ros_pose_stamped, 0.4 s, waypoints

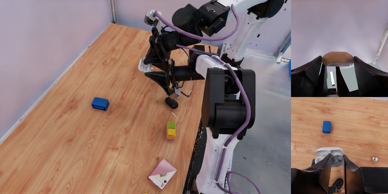R 317 -50 249, 88 18 -45, 19 -98 -1, 26. L 299 -36 212, 94 25 -24, -25 97 4, 68. Camera 128 441 700, 22 -57 -79, -93 -37 0
right_pose: {position: {x: 0.3172, y: -0.0497, z: 0.2486}, orientation: {x: -0.847, y: -0.080, z: -0.522, w: 0.055}}
right_gripper: {position: 0.0258}
left_pose: {position: {x: 0.2994, y: -0.0355, z: 0.2122}, orientation: {x: -0.085, y: 0.783, z: 0.093, w: 0.609}}
left_gripper: {position: 0.0682}

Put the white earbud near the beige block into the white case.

right_pose: {position: {x: 0.3138, y: -0.0498, z: 0.2447}, orientation: {x: -0.847, y: -0.081, z: -0.522, w: 0.058}}
right_gripper: {position: 0.0212}
left_pose: {position: {x: 0.2997, y: -0.0349, z: 0.2118}, orientation: {x: -0.085, y: 0.783, z: 0.094, w: 0.609}}
left_gripper: {position: 0.0517}
